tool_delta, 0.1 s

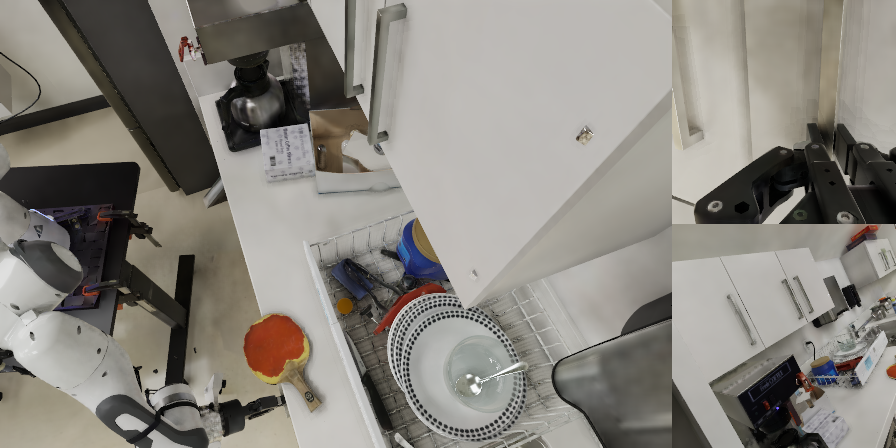R -142 1187 97, 86 41 31, 38 -91 14, 16. Camera 1071, -1 89 45, 100 1 0

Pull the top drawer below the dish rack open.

R500494487500500500484
